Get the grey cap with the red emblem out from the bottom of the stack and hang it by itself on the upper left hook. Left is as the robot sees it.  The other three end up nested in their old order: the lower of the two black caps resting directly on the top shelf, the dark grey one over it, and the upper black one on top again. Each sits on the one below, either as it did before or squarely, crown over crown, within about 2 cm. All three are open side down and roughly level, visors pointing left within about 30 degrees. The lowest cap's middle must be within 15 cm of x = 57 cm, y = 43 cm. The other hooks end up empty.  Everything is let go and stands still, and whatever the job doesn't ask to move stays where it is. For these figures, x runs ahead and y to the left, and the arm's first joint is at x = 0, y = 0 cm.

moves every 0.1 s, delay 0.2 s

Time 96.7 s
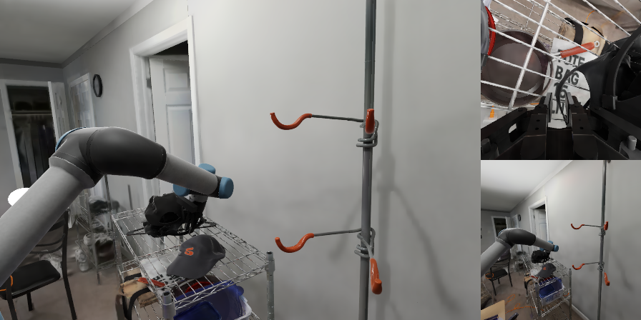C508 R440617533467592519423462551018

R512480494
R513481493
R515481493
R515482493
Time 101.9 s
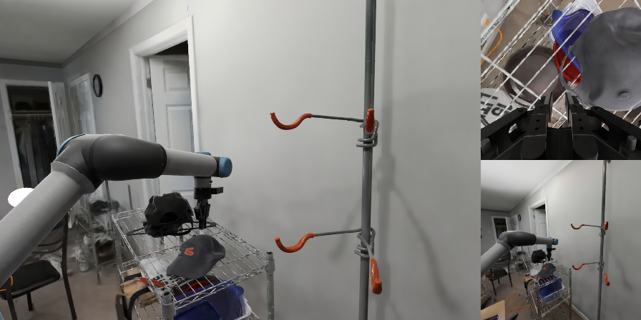C508 R457610520498598481480481404018

R504499496495477501500
R503500497496482501500
R502500498497487501500
R501501499498492501500
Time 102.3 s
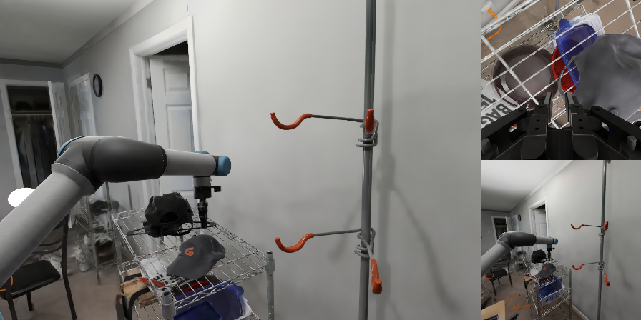C508 R459609519502597476503476403018

R500501499498495501500
R500502500499497500500
R499502500
hold
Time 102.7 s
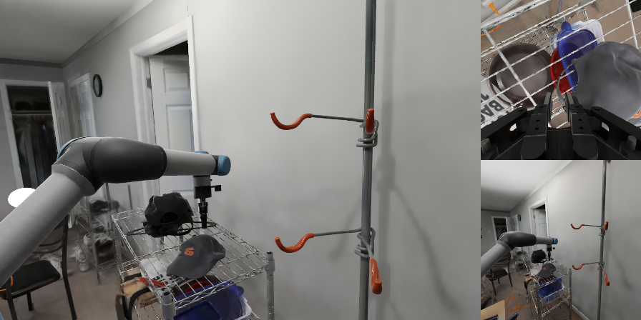C508 R459609519503597475511475404018

hold
hold
hold
hold
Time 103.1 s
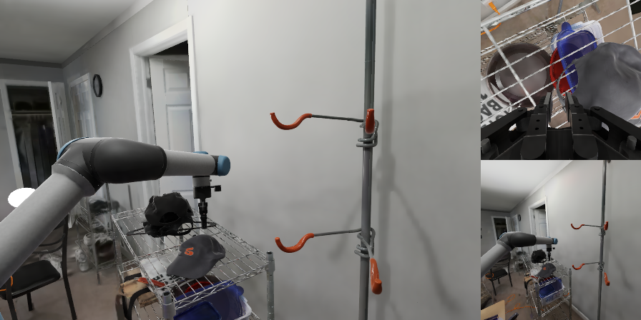C508 R459609519504597474513474404018

hold
R500505498
R500510496500499500500
R499514495500497500500
R499516494500496500500
R500516494500496500500
R500516494500496500500
R500515495
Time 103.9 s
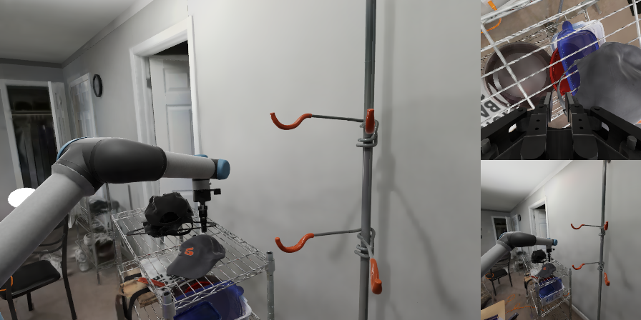C508 R459613518504597474515474405018

R500515495
R501515495
R501515495
R501512495
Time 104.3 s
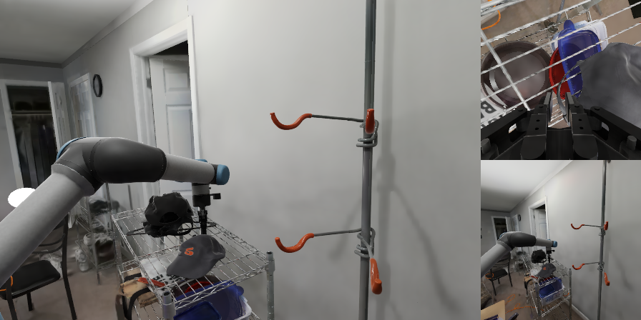C508 R459617517505596474517474405018

R502510496
R502506497
R502503498
R502502497
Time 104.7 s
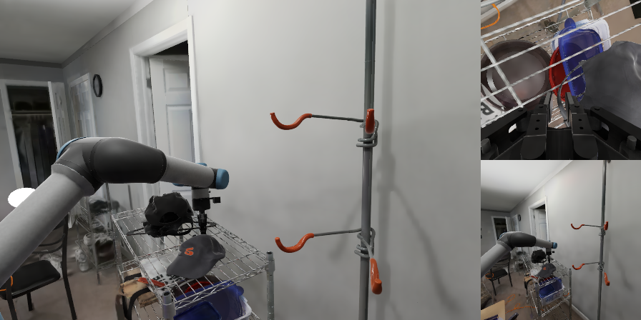C508 R458621516505597475517474405018

R502501497
R502501497500500501482
R502500497500500501482
R502500497500500500482
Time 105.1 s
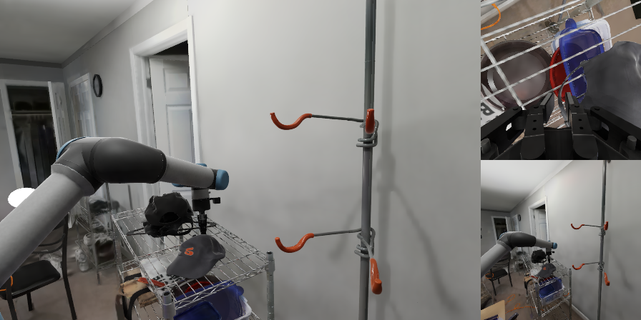C508 R458621516505597475518474405018

R502499498
R502499498500500500490
R502499499500500500491
R502499499500500500491
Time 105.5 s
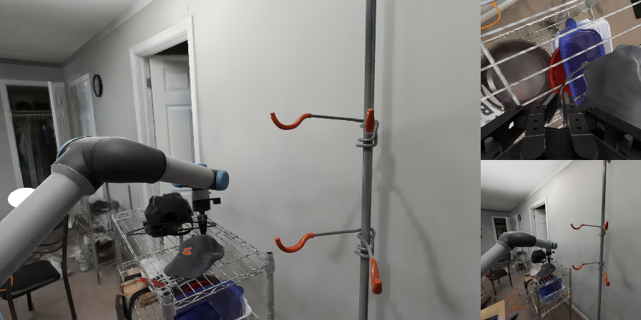C508 R458622516505597475518474405010

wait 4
R500494500
R500489501
R499484501
R500480501
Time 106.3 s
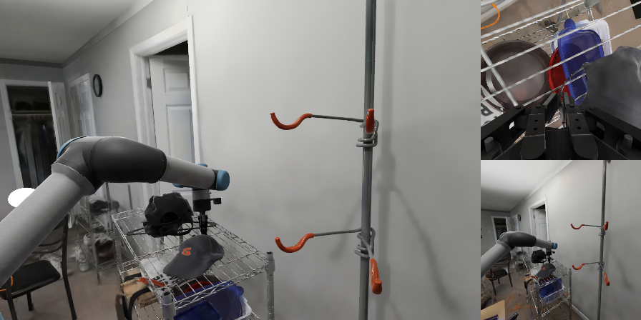C508 R459621515505597475518474405010

R500478502
R500477502
R500476503
R500475503
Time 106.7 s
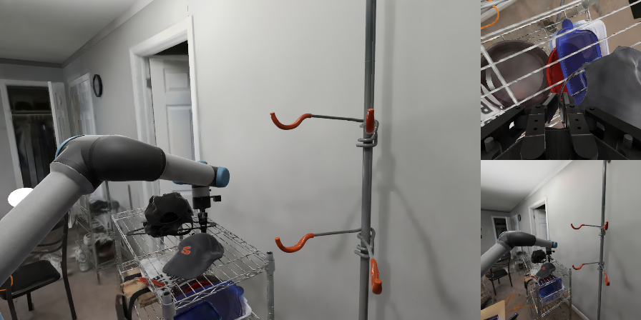C508 R459618515505597474518474405009

R500475503
R500475503
R500480502
R500485502
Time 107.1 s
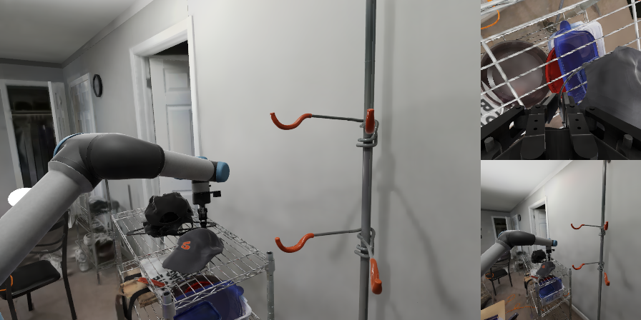C508 R459613515505596474518474405009

R500490502
R500493503
R500495503
R500496503
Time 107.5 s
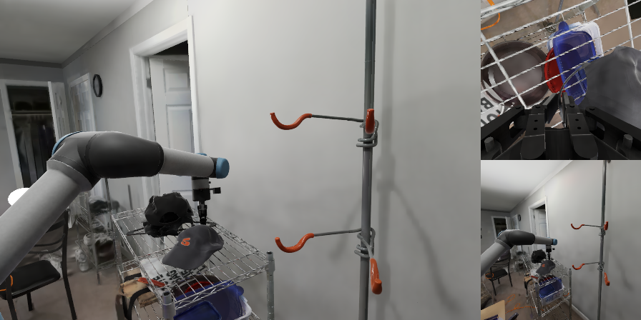C508 R459610515505596474518474405009

R499497502
R499498501
hold
hold
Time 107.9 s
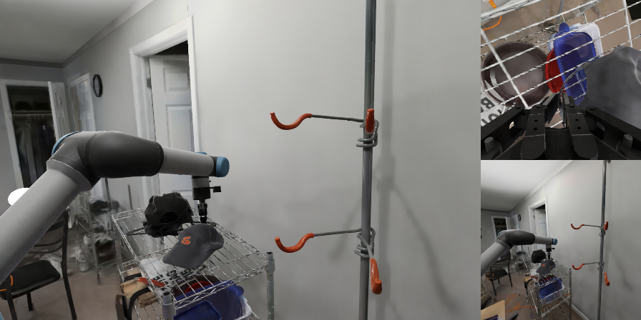C508 R459609515505597475518474405009

hold
R499501500
R499502500
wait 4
R507491498500503499491
R526460492504509494491
R553415480508518487491
R583360462514529479491
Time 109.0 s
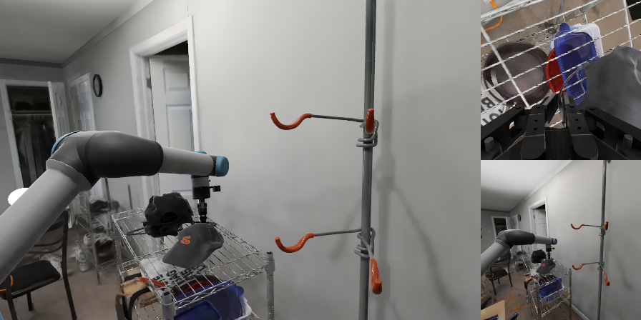C508 R459608515505597475517475405009

R574375464513525482491
R556404469510520486491
R565377451513526482491
R550405460510520486491
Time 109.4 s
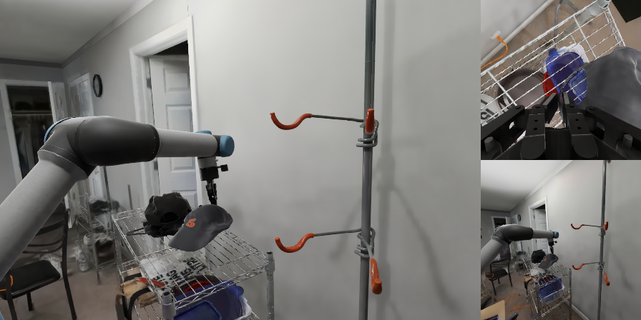C508 R474584510514597482497482402009

R567357431515531479491
R553385441512525483491
R539412453510519487491
R545380427514527482491
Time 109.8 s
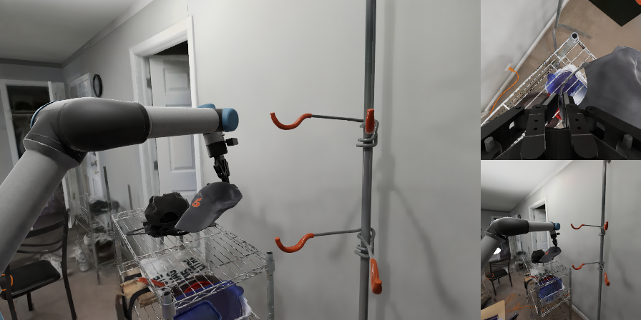C508 R487557499524596488477494403009

R534406441511521486491
R541364407517532479491
R530392423513525484491
R522418440510519488491
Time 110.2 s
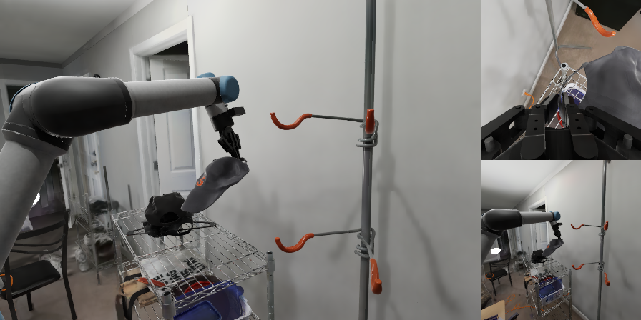C508 R498531485535593492458508409009

R519399420513524484491
R515384402516529481491
R511400414514525484491
R506400410515526483491
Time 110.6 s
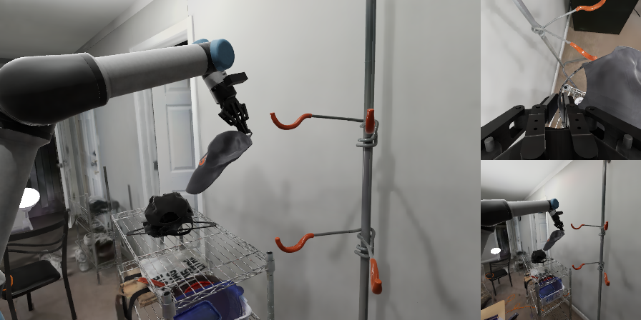C508 R504507468546589494443524421009

R501422427512520487491
R500446447508515490491
R499466465505509494491
R500482480502505497491
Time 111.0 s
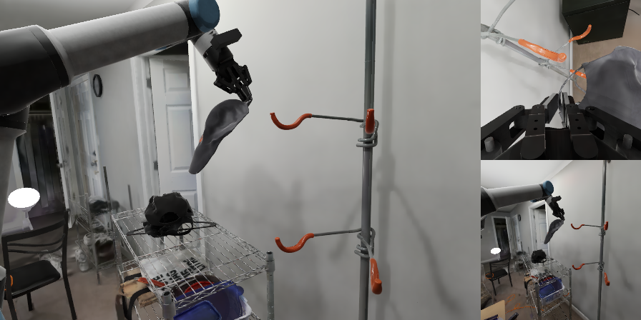C508 R506483448556582494433541438009

R500492489501503499491
R501496494
R501498496
R501498497
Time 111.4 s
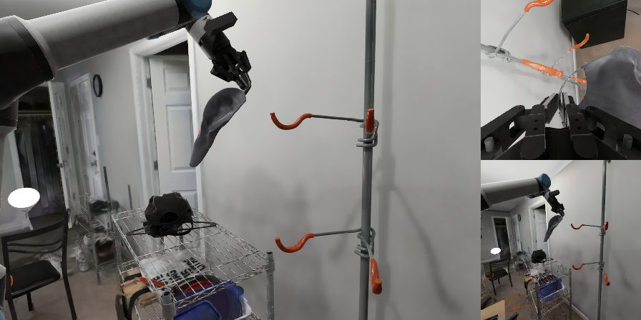C508 R505477442559581493431545443009

R501498498
hold
hold
hold
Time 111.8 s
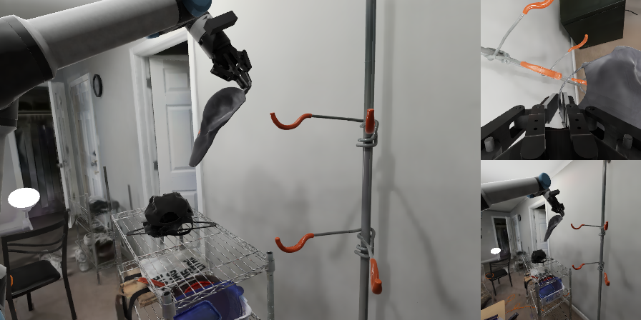C508 R505476441559581492431545444009

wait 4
R505504501
R510508502
R513510502
R516513503
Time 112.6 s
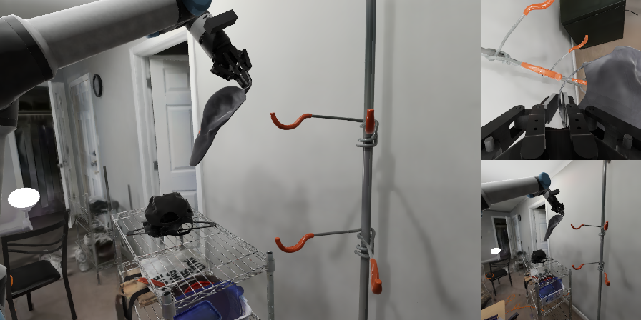C508 R506476441559580493431545444009

R518515503
R518516503
R519517503
R520518503
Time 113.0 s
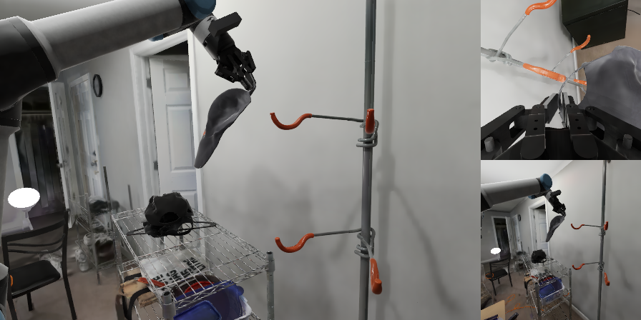C508 R509478441559580493431546444009

R519517503
R520518503
R520518503
R519517503500501500491
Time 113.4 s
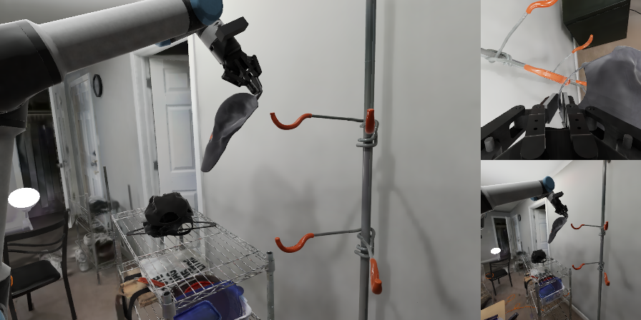C508 R513480441559580493431546444009

R519518503
R519520503
R516518502
R514519502
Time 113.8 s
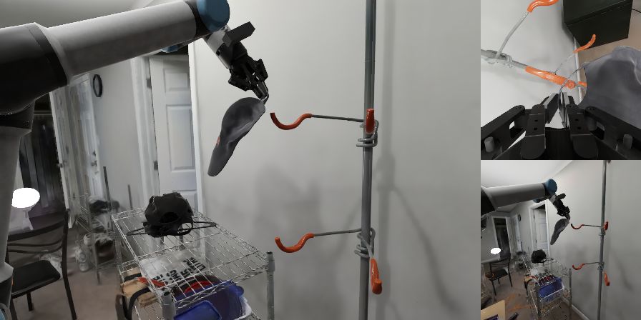C508 R517483442560580493431546444009

R513521502
R511523503500500499491
R510524503500500498491
R507520502
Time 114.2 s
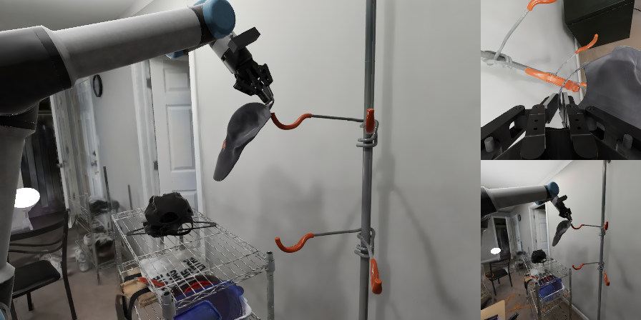C508 R521487442560580493431547445009

R506519501501500495491
R504517500502500493491
R503516500502500492491
R503515500503500490491
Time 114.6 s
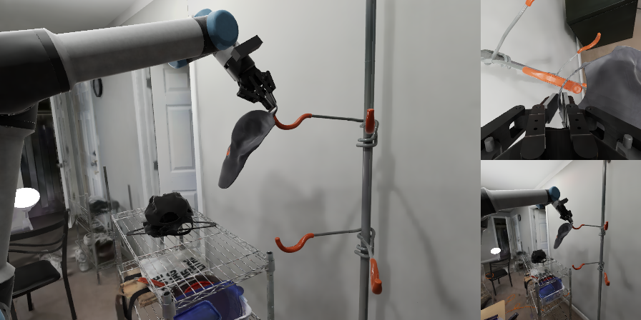C508 R523491443562578493432549445009

R502514501503500489491
R502513501503500488491
R502512501503500489491
R502511501503500489491
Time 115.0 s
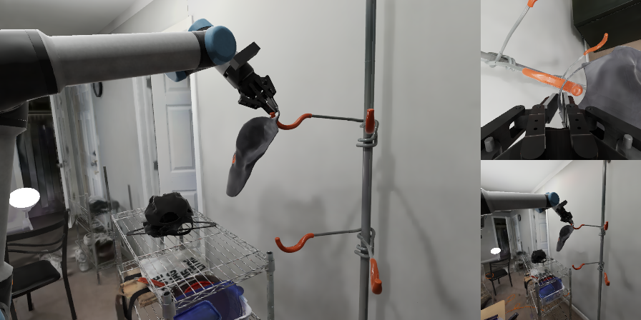C508 R524495443568573495436555446009

R502510501503500488491
R502509501503500488491
R502508501503500488491
R502508501503500489491
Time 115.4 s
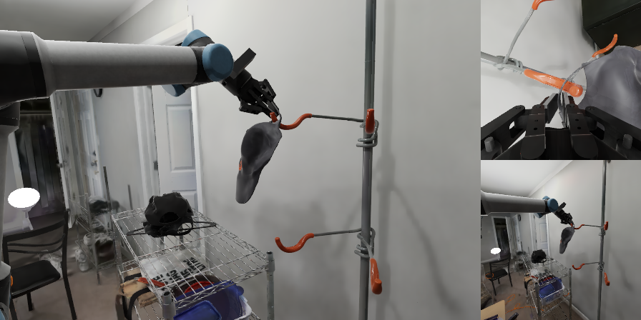C508 R525497443575566497442563448009

R501507501502500492491
R501507501502500492491
R501507501502500492491
R502507501502500491491
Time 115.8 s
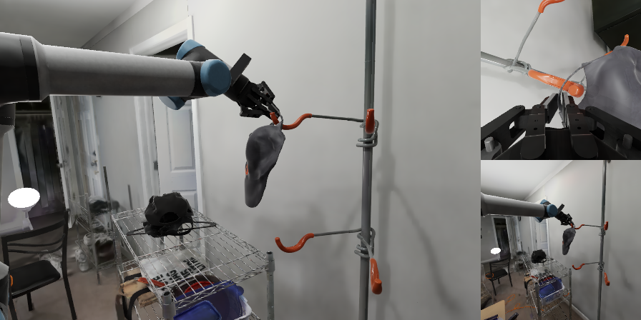C508 R526498444581559499448569450009

R502507500503500491491
R502506500503500491491
R502507500503500491491
R502506500502500492491
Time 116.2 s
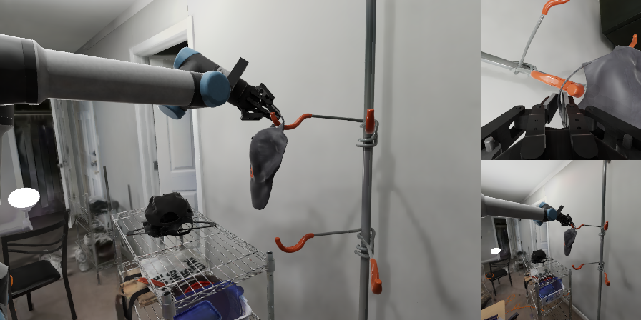C508 R526498444585553500454574452009

R502507501502500491491
R503507501502500491491
R503508501502500490491
R503508501502500490491
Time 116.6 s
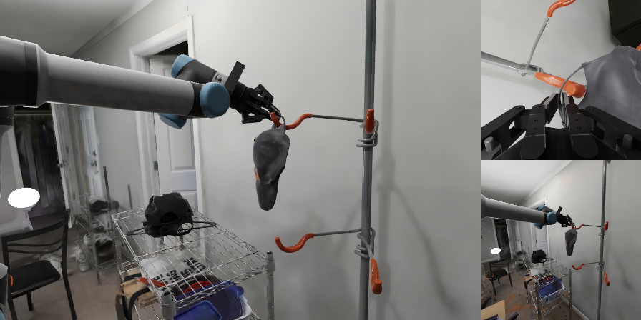C508 R527498444589546501460579454009

R503508501502500489491
R503507501502500490491
R502507501502500493491
R501506501501500496491
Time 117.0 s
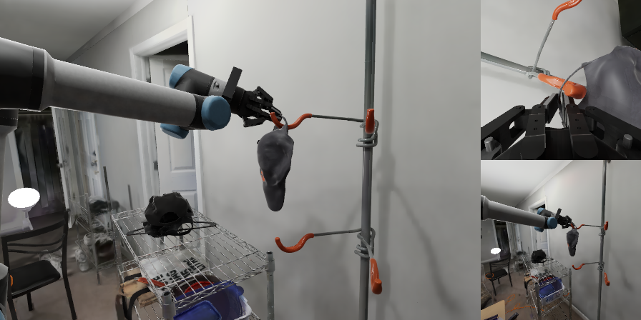C508 R527499444593538502467583456009

R500506501
R500506501
R500506501
R500506501
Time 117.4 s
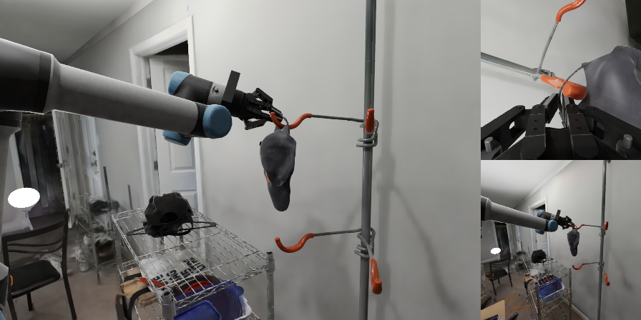C508 R528499444594533503471586457009

R500504501
R499503501
hold
hold
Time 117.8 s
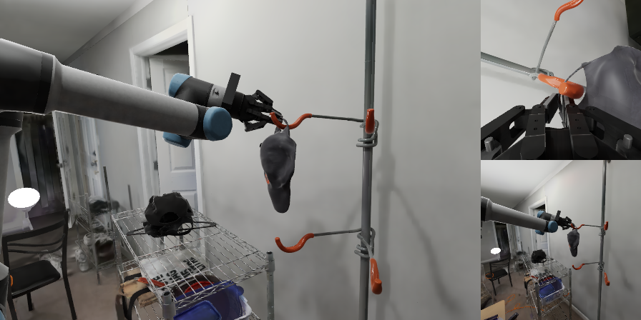C508 R528500444594533503471585457009

hold
hold
hold
R500498500500500500514
R500498500500500500509
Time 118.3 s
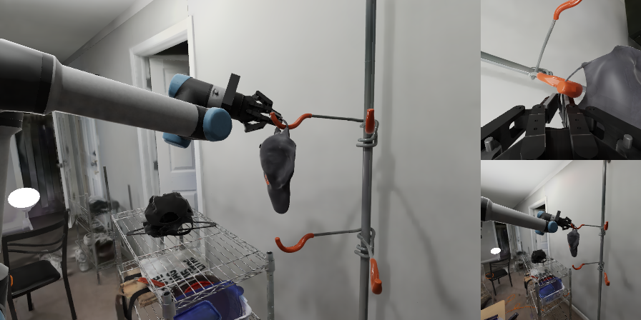C508 R528501444594533503471585456009

R500498500500500500509
R500498500500500500509
R500498500500500499505
hold
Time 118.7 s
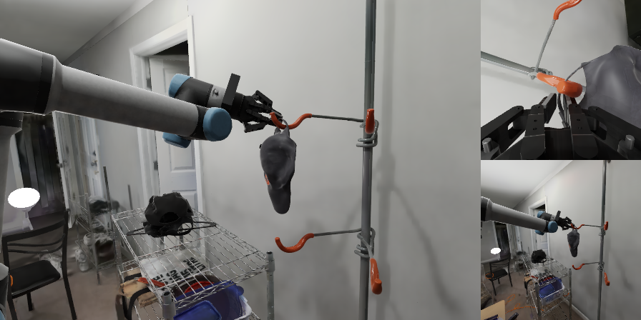C508 R528501444594534503471585456017

hold
hold
hold
hold
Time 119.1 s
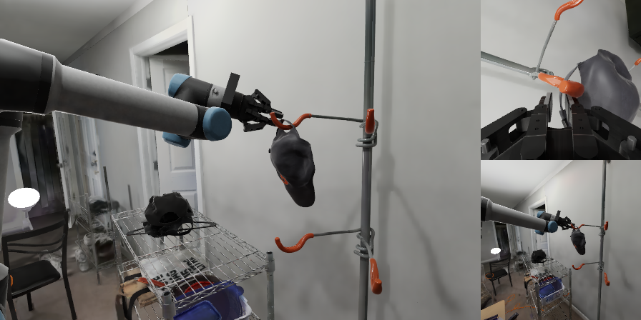C508 R528500444594533503471585456019

hold
hold
hold
R497501500
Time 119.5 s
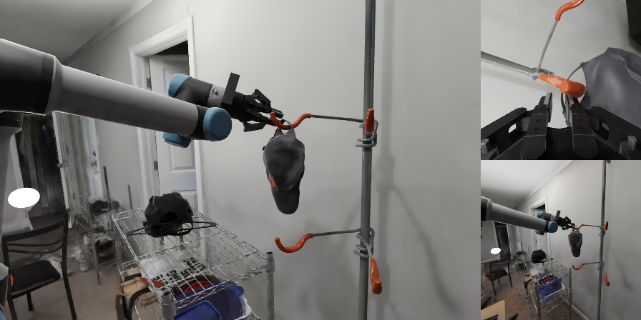C508 R528500445594533503472585456019

R494500501
R489498501
R485496501
R482494501
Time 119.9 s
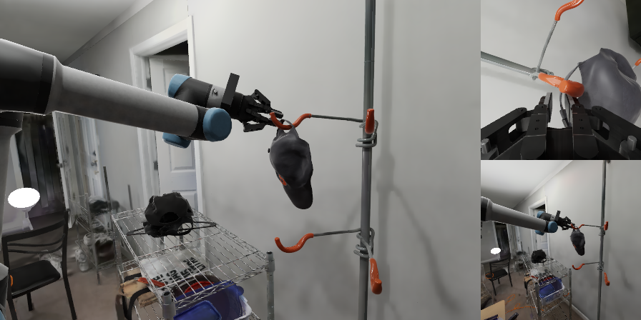C508 R527500445594533503472585456019

R481492500
R481491500500500502500
R481489500500500503500
R482488500500500505500
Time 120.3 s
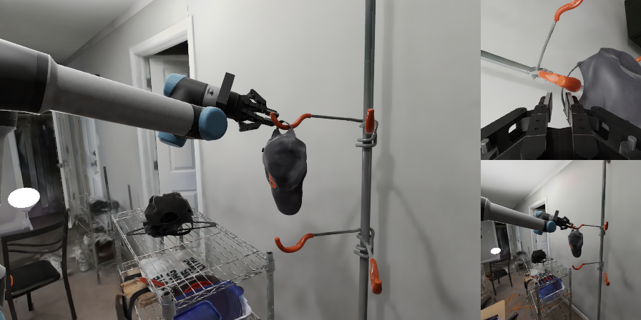C508 R524500445594533502471585456019

R482486499499500506500
R483483499499500508500
R484481499498500509500
R485480499498500510500
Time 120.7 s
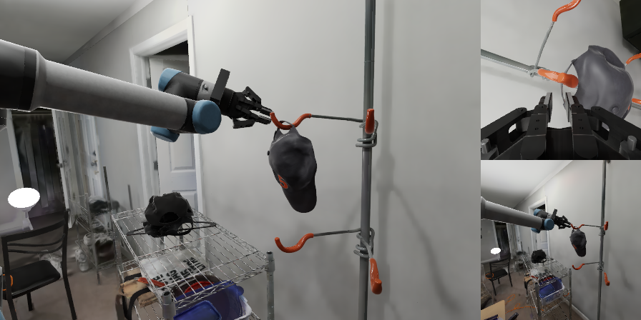C508 R520498444593537502468583455019

R485479499498499510500
R485479500498499511500
R485479500498499511500
R485478500498499511500
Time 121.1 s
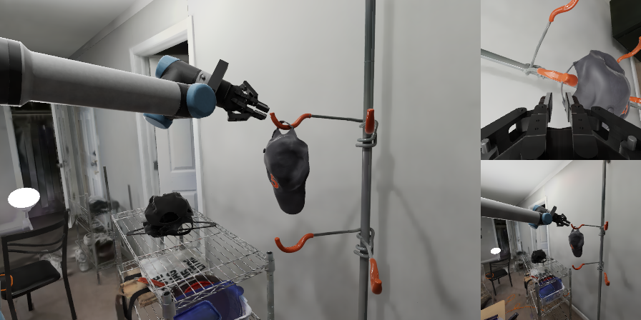C508 R517495444590544500461579453019

R485478499498500511500
R488482499498500508500
R491486500499500506500
R494489500
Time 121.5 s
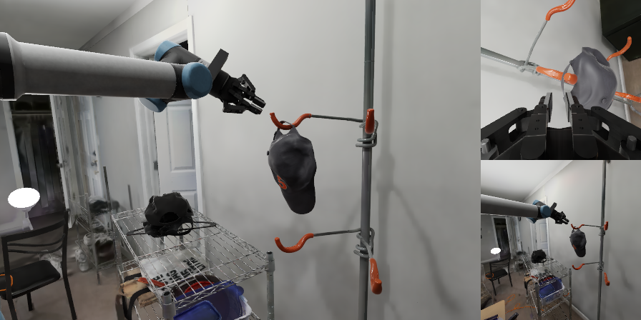C508 R514491444585552499454574451019

R496492500
R497493501
R497494501
R498494501
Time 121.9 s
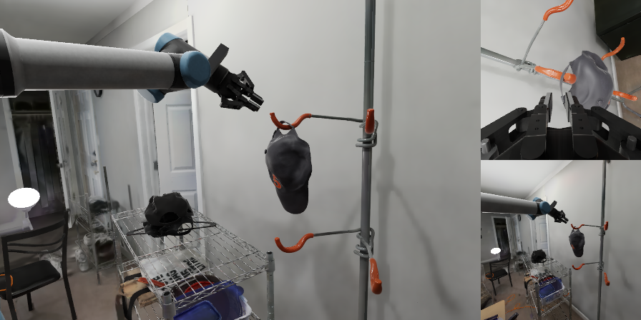C508 R513490444583556498451571450019

R498496500
R499497500
hold
hold
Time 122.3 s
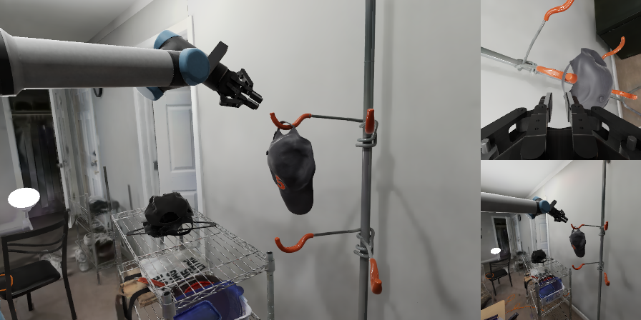C508 R512488444583556499451572451019

hold
hold
hold
hold
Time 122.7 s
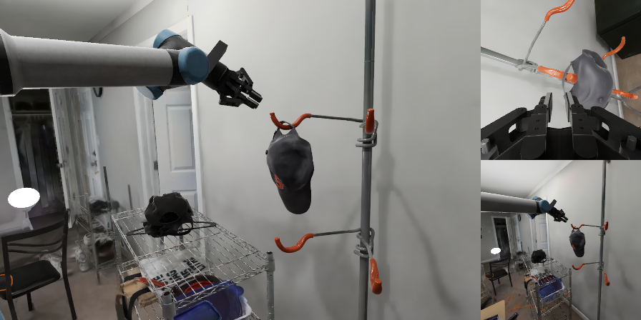C508 R512488444583556499451572451019

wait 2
R500502500
R500504503
R500511510502500502500
R500522521506500505500
R500536535510500509500
R498550550514500513500
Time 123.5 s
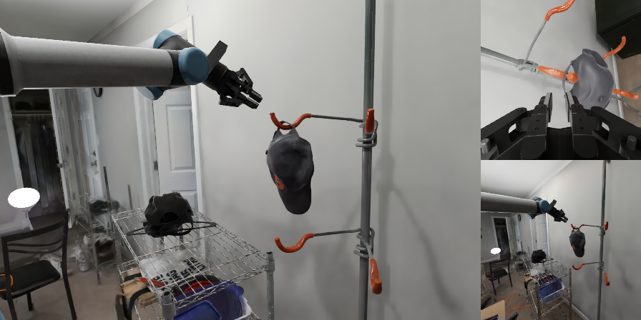C508 R512488444583556499451572451019

R495564564517501517500
R490577576520502522500
R484589585522505526500
R477600591523507531500
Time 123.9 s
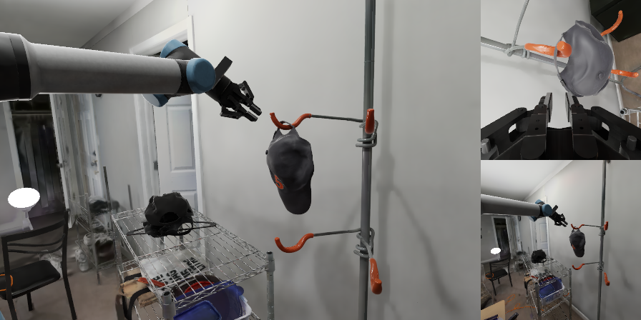C508 R512499455577563506444572459019

R479579571518506525500
R472586574517509528500
R464593576517511531500
R454605582517515536500
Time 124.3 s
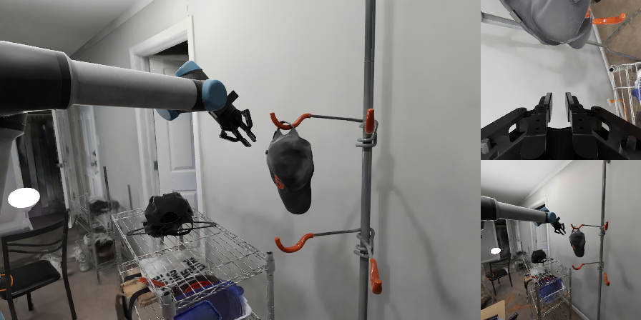C508 R508521475562577515428564473019

R461585566513513530500
R453591566512516533500
R445594566511518535500
R454575551508515529500
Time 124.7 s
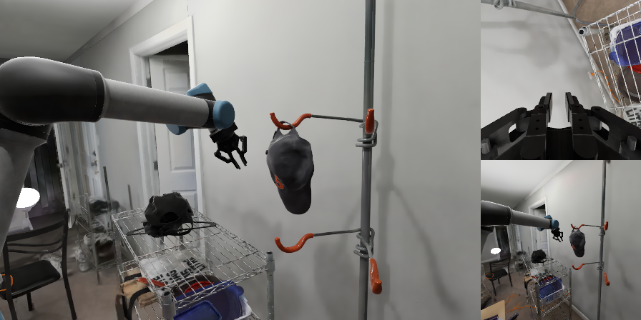C508 R499543492543588521412545489019

R445582554507518532500
R438586553504521535500
R429593555502524539500
R442574543501520531500
